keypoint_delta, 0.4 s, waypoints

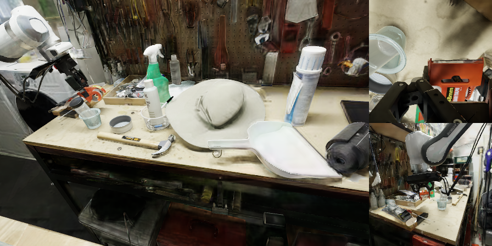R -446 331 768, 35 94 -3, -21 11 97, 59. Camera 433, -4 56 83, 100 8 0

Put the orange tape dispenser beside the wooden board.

R477539499498503544531486469
